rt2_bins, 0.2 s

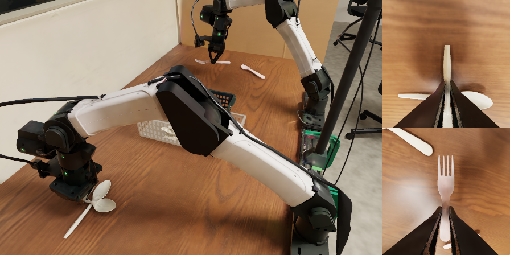R 442 -439 83, 14 5 -99, 30 -95 -1, 15. L 524 354 17, 19 -1 -98, 0 -100 1, 9. Camera 120 633 540, 30 -74 -60, -93 -37 0

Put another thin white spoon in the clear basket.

0 128 128 127 128 128 128 255 127 128 151 129 129 128 255
